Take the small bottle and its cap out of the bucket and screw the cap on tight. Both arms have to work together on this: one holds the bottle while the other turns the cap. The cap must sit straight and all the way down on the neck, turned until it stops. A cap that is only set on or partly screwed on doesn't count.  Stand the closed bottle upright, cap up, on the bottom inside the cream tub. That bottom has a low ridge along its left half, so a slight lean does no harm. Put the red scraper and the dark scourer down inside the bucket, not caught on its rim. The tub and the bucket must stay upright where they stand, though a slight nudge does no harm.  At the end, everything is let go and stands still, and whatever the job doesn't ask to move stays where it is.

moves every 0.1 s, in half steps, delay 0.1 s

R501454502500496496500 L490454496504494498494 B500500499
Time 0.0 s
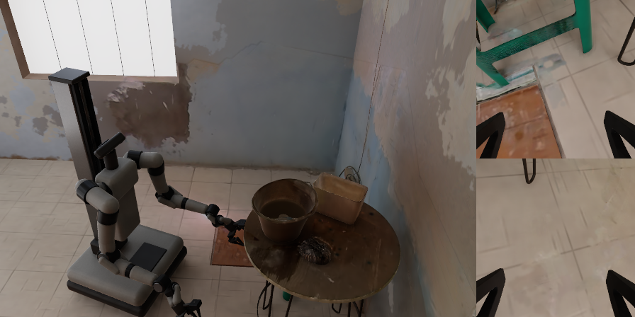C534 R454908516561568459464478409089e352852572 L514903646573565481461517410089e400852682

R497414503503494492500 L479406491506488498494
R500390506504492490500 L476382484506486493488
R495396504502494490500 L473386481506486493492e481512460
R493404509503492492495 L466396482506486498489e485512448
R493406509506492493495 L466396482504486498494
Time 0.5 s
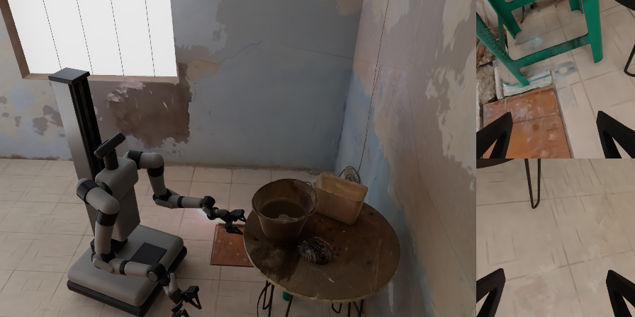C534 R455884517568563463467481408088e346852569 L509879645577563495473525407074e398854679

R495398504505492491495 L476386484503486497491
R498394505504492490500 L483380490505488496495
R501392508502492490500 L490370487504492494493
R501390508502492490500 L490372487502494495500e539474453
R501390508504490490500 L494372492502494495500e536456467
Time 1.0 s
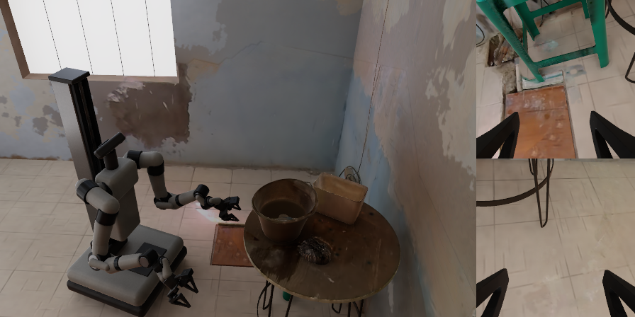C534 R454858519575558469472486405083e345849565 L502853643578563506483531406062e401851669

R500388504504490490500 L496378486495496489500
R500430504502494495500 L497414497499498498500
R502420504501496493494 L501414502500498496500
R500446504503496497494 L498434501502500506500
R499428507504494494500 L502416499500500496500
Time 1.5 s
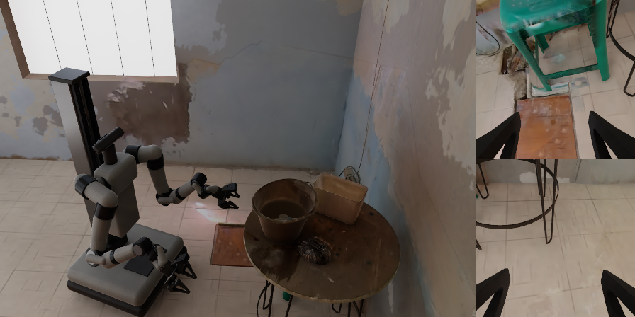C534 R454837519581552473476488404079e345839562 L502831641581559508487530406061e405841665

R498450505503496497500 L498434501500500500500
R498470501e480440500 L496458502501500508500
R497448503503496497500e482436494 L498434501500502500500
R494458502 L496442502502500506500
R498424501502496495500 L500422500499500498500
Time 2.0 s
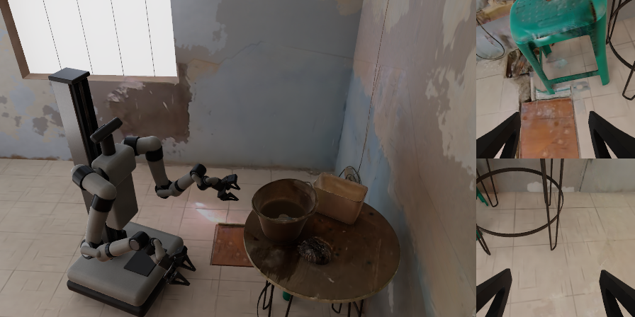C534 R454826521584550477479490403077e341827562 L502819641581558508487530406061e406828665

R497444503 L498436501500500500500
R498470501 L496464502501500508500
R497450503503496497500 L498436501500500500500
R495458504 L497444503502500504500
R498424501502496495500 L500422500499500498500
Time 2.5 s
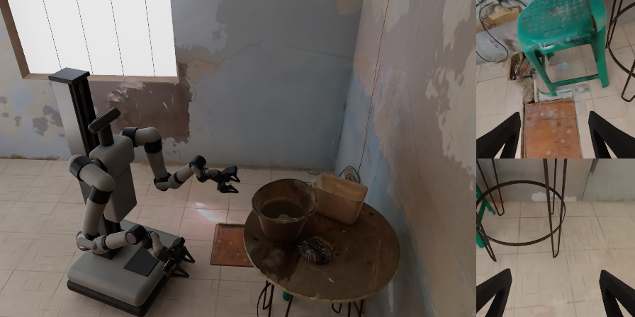C534 R454813521586546479481491402077e339814563 L502805641581559508487530406061e406814666

R499444503503496497500 L496436502502500504500
R497424503504496494494e488432492 L500420500499500498500
R497448503503496497494e482434494 L498436501501500502500
R496472495 L496458500501500508500
R495448498501498497500 L498436501500500500500
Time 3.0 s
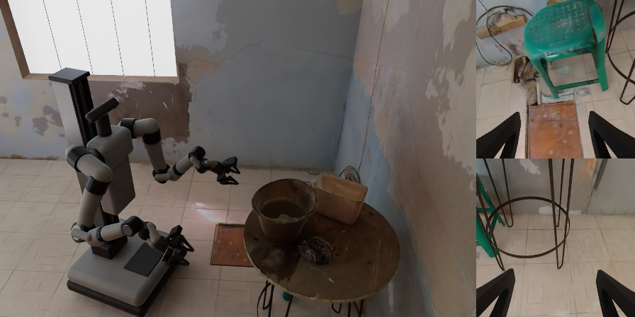C534 R454800523589542484485493401071e337802562 L502794641581558508487530406061e406803666

R494460500 L496442502502500504500
R498424501502496495500 L500422500499502498500
R499444503503496497500 L498438501502500506500
R498424501504496494500 L500420500500500496500
R497448503503496497500 L497434499500500500500
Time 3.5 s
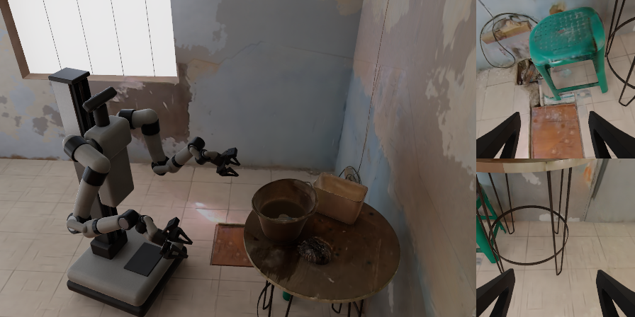C534 R454787523591539486487494401071e335789563 L502780641581559508487530406061e406789666

R498472501e483438501 L496458502501500508500
R497448503503496497500e484434498 L500434500500500500500
R494458502 L498442501502500506500
R496424502501496493500 L500422500499500498500
R498444501502496495500 L496434502500500504500
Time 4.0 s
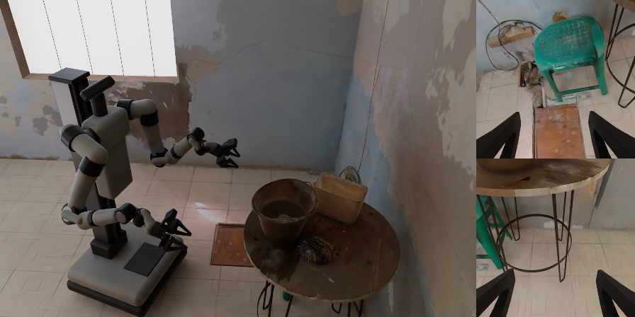C534 R454778523592536488489495401071e333777563 L502769641581559508487530406061e406778666

R496426502502494495494 L500418500498502496500
R496446502503496497494 L498436501500500500500
R497472499 L496458502503500507500
R497448503503496497500 L500436500501500502500
R494460502e489434500 L496442502502500506500
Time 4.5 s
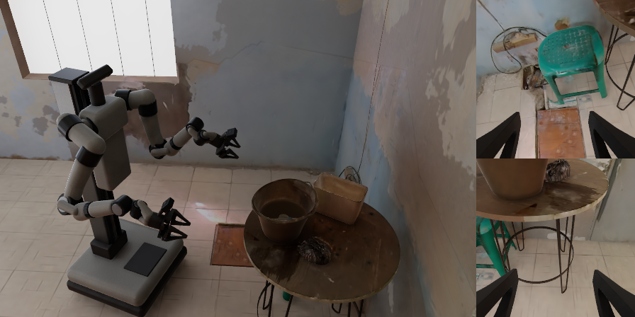C534 R454765524594532491492496400066e331765563 L502756641581558508487530406061e406766666

R497424499502496495500e493430494 L500420500499500498500
R498442501 L496434502500500506500
R498426501502496495500 L500420500499502498500
R496448502 L498436501501500502500
R497472499 L496456502503500507500
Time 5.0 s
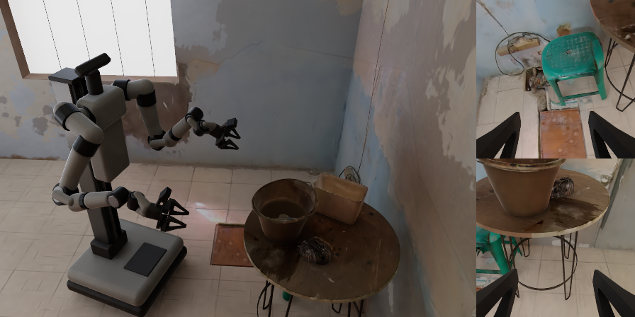C534 R454751525596528495495497400066e330753563 L502743641581558508487530406061e406753666

R496448502503496497500 L498434501500500500500
R496458502 L496442502502500506500
R498424501501496493500 L500422500499500498500
R498442501 L498438501501500502500
R497472499 L496464500501500508500
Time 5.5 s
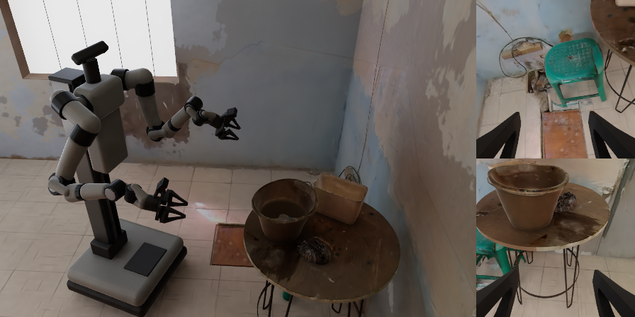C534 R454740525597524497498498400066e329740564 L502731641581558508487530406061e406741666

R496448502503496497494 L498436501501500502500
R495458504504496498494e492436501 L496444502502500506500
R498422501502496495500 L500422500499500498500
R498442501 L496436502502500504500
R498426501502496495500 L500420500498500496500
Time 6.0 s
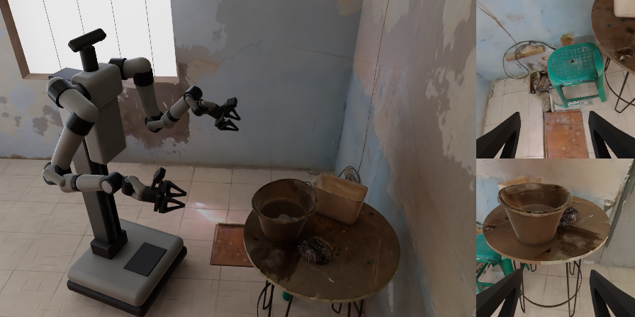C534 R454729526598521500501499400060e328728565 L502719641580559508487530406061e406728666

R498444501 L499436503501500502500
R497472499 L496458502503500507500
R496448502503496497500 L500434500500500500500
R495458504 L498442501502500504500
R498470501 L496464502
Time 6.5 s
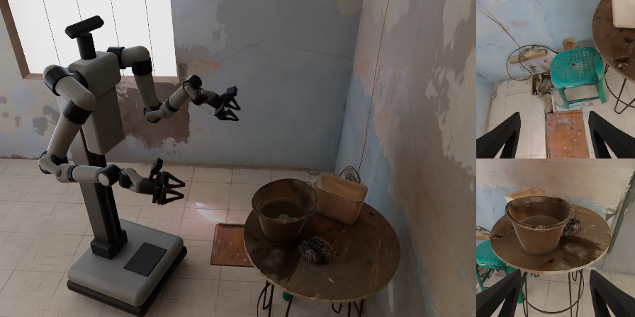C534 R453718526598518503503500400060e327717565 L502707641580559508487530406061e406717666

R499488498 L496482502
L498494501
hold
hold
hold
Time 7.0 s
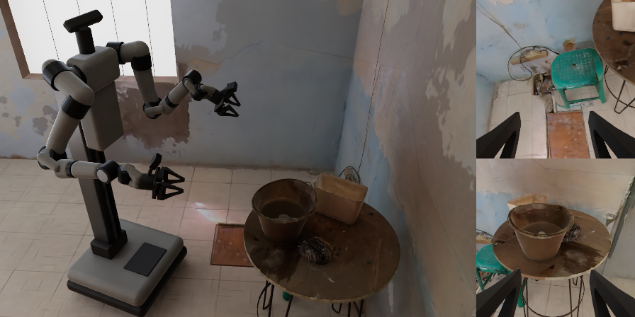C534 R453715526599516504504500400060e327712565 L502703641580559508487531406061e406712665

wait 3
B505499502
B510498503
B515497505
B518496505
B519495505
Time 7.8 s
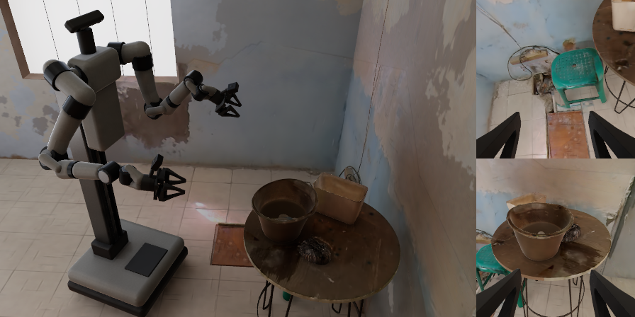C534 R455715525599517504504500400060e329712565 L503703640580560508487531406061e407712665

B519495506
B518495506
B518496506
B518496506
B518496506
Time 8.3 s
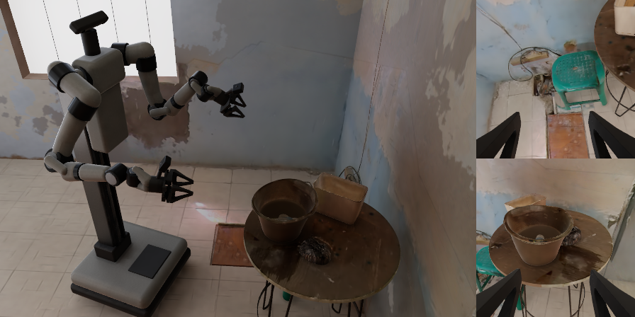C534 R462715523598517506506500400060e335712561 L508703639580560510488531406061e412712662

B519495506
B519495506
B519495506
B519495506
B518495506
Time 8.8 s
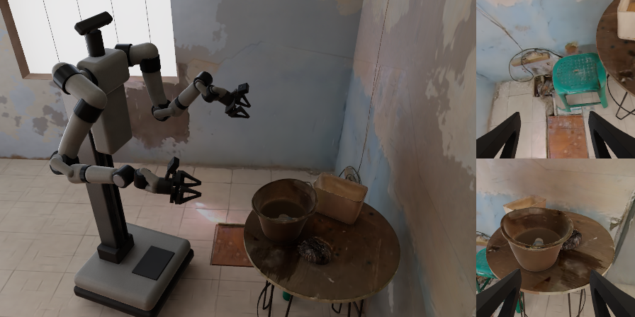C534 R469715522598517507507500400060e342712557 L513703639580560511490531405061e417712660

B518496506
B518496506
B518496506
B519495506
B519495506
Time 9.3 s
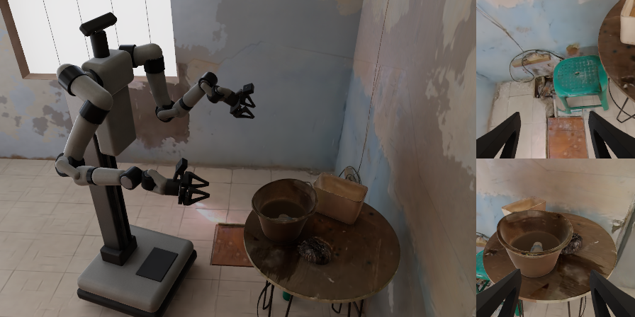C534 R476715521598517509509500400060e348712554 L518703638579560512491531405061e422712658

B519495505
B519495505
B518495506
B518495506
B518495506
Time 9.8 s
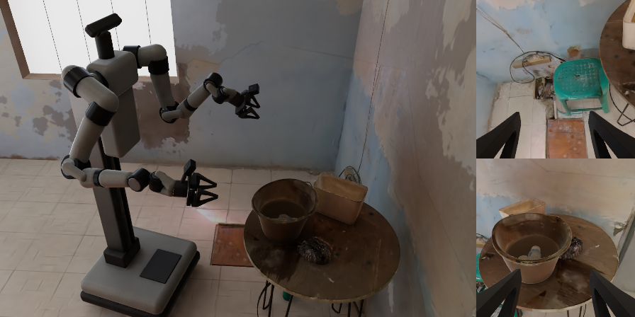C534 R483715519598517510510500401060e355712550 L524703637579560513493531405061e427712655

B519496506
B519496506
B519496506
B518495506
B518495506
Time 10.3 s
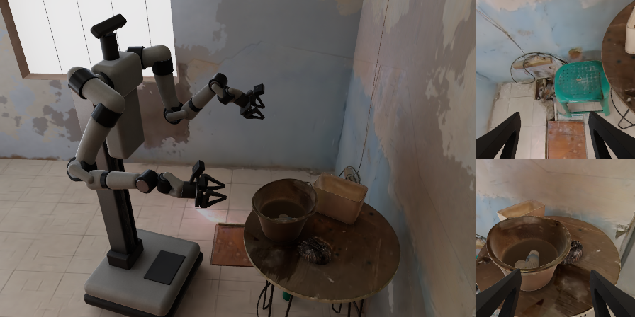C534 R490715518598517512512500401060e361712547 L529703636579560515494531405061e431712653

B518495506
B519495506
B519495506
B519495506
B519495506
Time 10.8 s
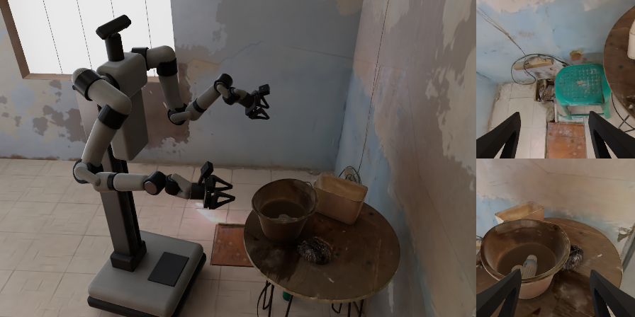C534 R497715517598517513513500401060e367712544 L534703636579560516496531405061e436712651

B518496506
B518496506
B518496506
B518495506
B519495506
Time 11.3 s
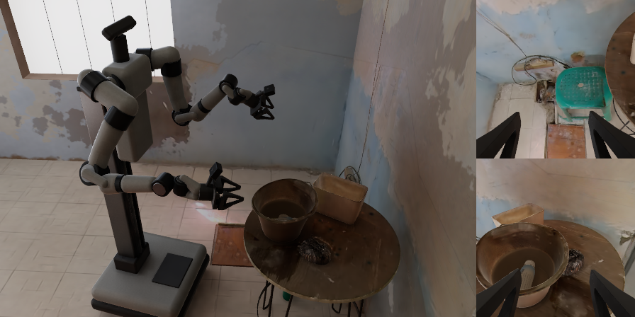C534 R504715516597517515515500401060e374712541 L539703635578560517497531405061e441712649

B519495505
B519495505
B518495506
B518495506
B518495506
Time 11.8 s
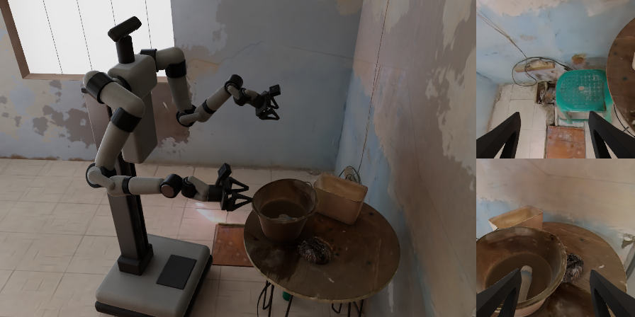C534 R511715515597517516516500401060e380712538 L544703635578560518499531405061e446712647

B518495506
B519495506
B519496506
B519496506
B518496506
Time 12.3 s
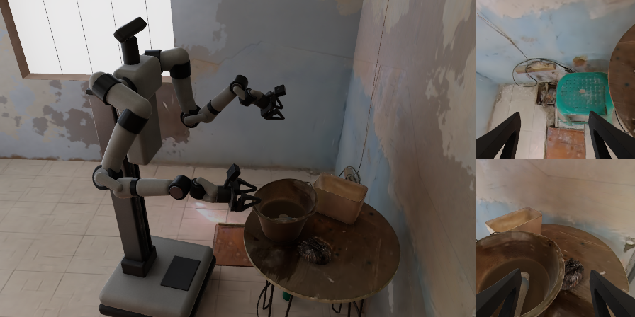C534 R518715514597517518518500402060e387712535 L549703635578560519500531405061e451712645

B518495506
B518495506
B518495506
B519495506
B519495506
